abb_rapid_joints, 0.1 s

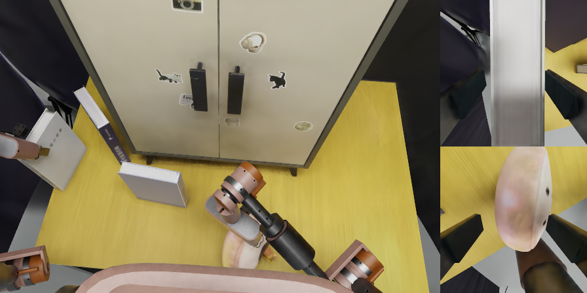R joints 124 -107 -135 -83 7 123 83, 275 -36 154, 3 -14 -99, -55 -83 10, 78. L joints -99 -77 74 -117 -22 109 20, 453 557 220, 36 -9 -93, -26 -97 0, 69. Camera 60 1 1103, 44 3 -90, 7 -100 0
T_ROB_R: MoveAbsJ [124.3,-106.7,-135.2,-83.0,7.4,123.3,82.7], vmax, fine, tool0;
T_ROB_R: g_MoveTo 77.9;
T_ROB_L: MoveAbsJ [-99.2,-77.2,74.5,-117.0,-21.8,108.6,20.0], vmax, fine, tool0;
T_ROB_L: g_MoveTo 69.3;

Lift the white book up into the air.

T_ROB_R: MoveAbsJ [125.5,-106.8,-132.3,-89.8,9.9,125.9,81.0], vmax, fine, tool0;
T_ROB_R: g_MoveTo 78.0;
T_ROB_L: MoveAbsJ [-99.2,-77.8,74.0,-116.6,-21.7,108.4,20.6], vmax, fine, tool0;
T_ROB_L: g_MoveTo 28.8;
